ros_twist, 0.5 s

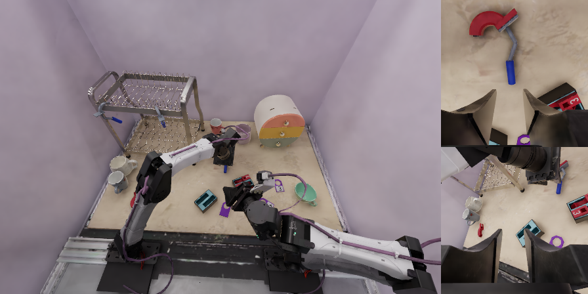R 179 -66 235, 89 41 -21, 21 -77 -60, 34. L 393 -40 73, 46 -10 -88, -13 -99 4, 40. Camera -91 -47 801, 63 4 -78, 4 -100 -1

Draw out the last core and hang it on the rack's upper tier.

right_twist: {linear: {x: 0.001, y: 0.000, z: 0.004}, angular: {x: 0.01, y: -0.01, z: 0.00}}
right_gripper: {position: 0.033}
left_twist: {linear: {x: 0.002, y: -0.013, z: -0.016}, angular: {x: 0.02, y: 0.05, z: 0.06}}
left_gripper: {position: 0.040}
